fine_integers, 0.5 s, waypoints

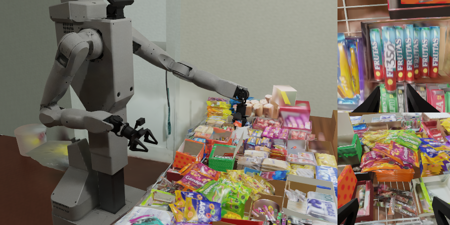R 440 -236 227, 93 3 -36, 3 -100 -3, 90. L 674 381 128, 2 -26 -97, -100 -10 0, 32. Base. Camera 1218 -1493 933, -45 83 -34, 88 48 0
44027,-23563,22677,-25562,-103,-17627,8951,67425,38101,12785,21861,-19801,2834,3219,0,0,0

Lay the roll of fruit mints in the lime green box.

44052,-23884,22702,-25638,-217,-17669,8941,67955,37574,8781,21734,-19990,2932,3244,0,0,-4
